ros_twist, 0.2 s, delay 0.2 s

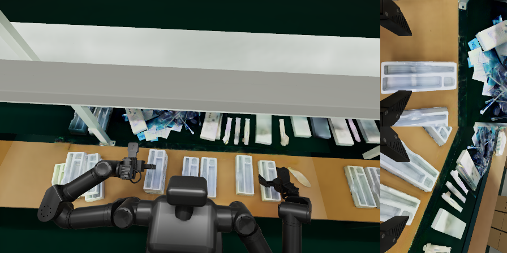R 294 -467 155, 67 23 -71, 39 -92 7, 108. L 265 251 215, 29 -1 -96, -1 -100 1, 108. Camera -95 -16 1345, 49 1 -87, 5 -100 1

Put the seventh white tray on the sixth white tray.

right_twist: {linear: {x: -0.030, y: -0.058, z: -0.100}, angular: {x: 0.11, y: 0.11, z: -0.48}}
right_gripper: {position: 0.108}
left_twist: {linear: {x: 0.000, y: 0.000, z: 0.000}, angular: {x: 0.00, y: 0.00, z: 0.00}}
left_gripper: {position: 0.108}
